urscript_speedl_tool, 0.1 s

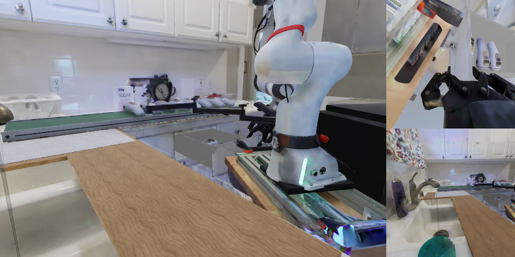R 293 314 1069, -54 84 1, -54 -35 77, 68. Camera 237, 0 22 97, 100 0 0

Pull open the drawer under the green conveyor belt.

speedl(in_tool([0.008, 0.035, -0.178, 0.10, -0.03, -0.01]), a=5)
rq_move(57)
